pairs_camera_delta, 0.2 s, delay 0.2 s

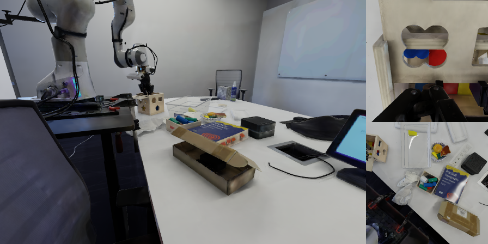R -254 -182 1194, 8 91 42, -80 -19 57, 36. Camera 315, 0 -95 -31

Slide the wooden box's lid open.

position x=-10 y=-4 z=-21 rotation rx=-0.4 ry=+0.2 rz=-0.1 grip=+1
